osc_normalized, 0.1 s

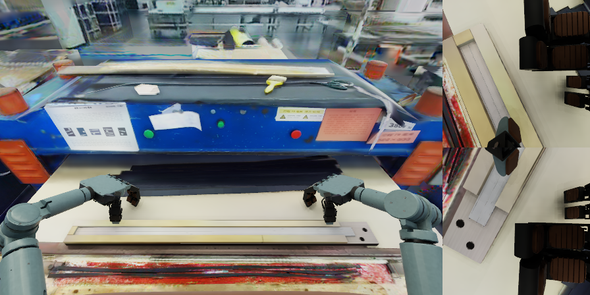R 475 -359 43, -39 -15 -91, -92 1 40, 90, tips -76 -60 118, -99 -162 117, -76 -176 113, -14 -81 61, 6 -92 53. L 480 346 44, -39 16 -91, 92 -1 -40, 90, tips -77 64 115, -94 164 114, -71 178 111, -12 83 62, 8 92 54. Base. Camera 53 0 678, 78 -1 -63, -1 -100 0

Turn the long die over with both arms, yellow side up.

[0.019, 0.004, 0.008, 0.022, -0.123, -0.008, -0.49, -0.002, 0.008, 0.004, -0.015, -0.026, -0.009, -0.014, -0.026, -0.010, 0.000, 0.000, 0.000, 0.000, 0.000, 0.000, 0.017, 0.000, 0.013, -0.015, -0.119, -0.003, -0.47, -0.002, -0.008, 0.004, -0.013, 0.025, -0.008, -0.012, 0.025, -0.010, 0.000, 0.000, 0.000, 0.000, 0.000, 0.000, 0.000, 0.000, 0.000]
